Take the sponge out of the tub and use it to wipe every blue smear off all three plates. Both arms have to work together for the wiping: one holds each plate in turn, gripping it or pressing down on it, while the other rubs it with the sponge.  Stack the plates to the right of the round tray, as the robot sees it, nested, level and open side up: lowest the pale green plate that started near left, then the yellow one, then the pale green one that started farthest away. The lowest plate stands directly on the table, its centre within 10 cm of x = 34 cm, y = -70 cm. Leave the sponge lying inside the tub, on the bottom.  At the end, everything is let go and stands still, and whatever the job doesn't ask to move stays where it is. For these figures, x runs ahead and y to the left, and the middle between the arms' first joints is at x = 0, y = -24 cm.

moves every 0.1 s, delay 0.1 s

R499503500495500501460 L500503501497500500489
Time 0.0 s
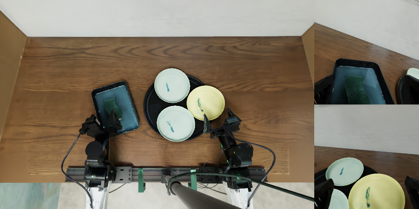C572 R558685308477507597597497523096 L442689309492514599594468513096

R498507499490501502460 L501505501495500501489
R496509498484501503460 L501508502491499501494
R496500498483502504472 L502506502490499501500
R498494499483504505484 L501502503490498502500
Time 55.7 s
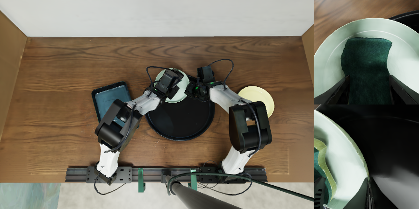C572 R537728345467591527584541465003 L516722358532576557578512439051

L491511498496502500490
L500513489498501502490
L507514482499501504490
L514515479499500506490
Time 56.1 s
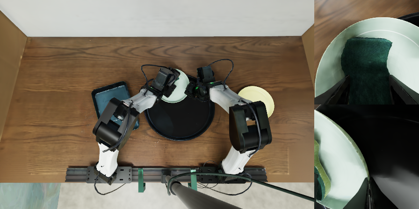C572 R537728345467591526584541465003 L514722359534575556578511439051

L520515478500500507490
L518514486499500505490
L513514494497499504490
L500513506496498501490
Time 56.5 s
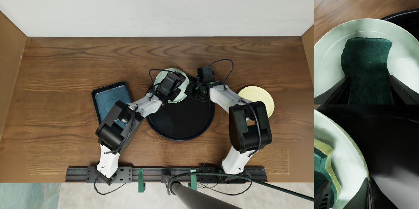C572 R537728345467591526584541465003 L519722355532575558577516438051

L493509516496498499490
L488507517495499497490
L482507517494500496490
L489495507495501498490
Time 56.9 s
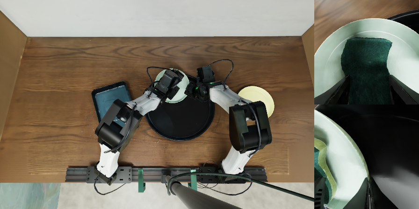C572 R537728345467591526584541465003 L516722358532576556578512439051

L496481498497502501490
L500479496
R500495500 L502466498
R501490500 L503455499503501500490
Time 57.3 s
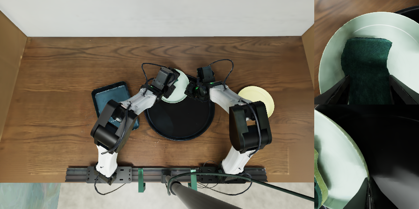C572 R537728345467591526584541465003 L512720356531580552578510438051

R500488502 L504455501504501499490
R499481505 L504447505506501498490
R499474508503501500498 L500450503505501499490
R498470511504501501498 L499453502504501499490
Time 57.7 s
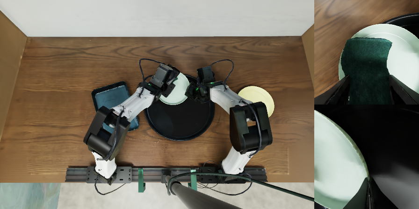C572 R538728341468592521585538464003 L511710354530580551578511438051

R497470517507502502498 L501462505505500498490
R494465523510501503498 L501466506504500498490
R494463524510501503498 L500471504503500499490
R493463524509501503498 L499470504503500499490
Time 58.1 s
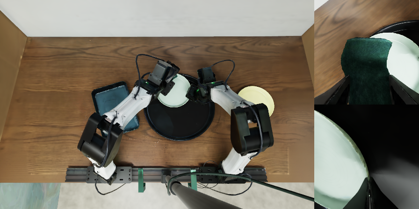C572 R539727339470594518586535462003 L509701352530580552578511438051

R493463524510501503498 L500469505504500498490
R493465524510501504498 L501470506504501498490
R493466523510501504498 L502474505504501498490
R493467522509501504498 L503476505503501498490
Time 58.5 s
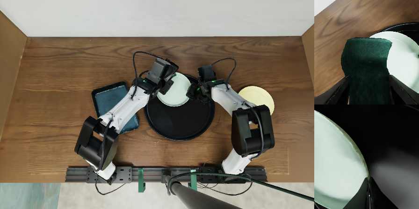C572 R539725339470594518586535463003 L508697352530580553578512438051

R493467522509501503498 L503477504503501498490
R493466522509501504498 L503476504503501498490
R493467523510501504498 L503477504503501498490
R493468523510501504498 L504479505503501498490
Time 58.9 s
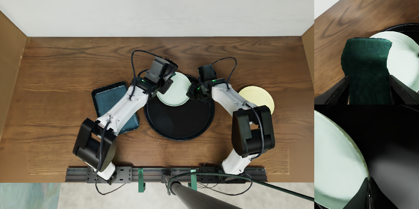C572 R539724339470594518586535462003 L507694352530580553578512438051

R493470522510501504498 L505482506503501498490
R493470522509501504498 L504485505
R494470522509501503498 L504485505
R494471522509501503498 L504485505
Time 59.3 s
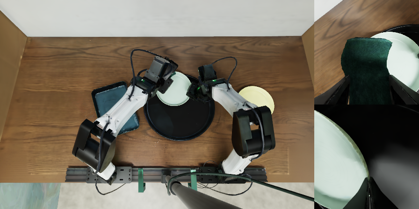C572 R539723340470594519586535463003 L507693352530579553578512438051

R495475518508501503498 L504487504
R496485510505501502498 L503493502
R498495505 L502497500
R498499502
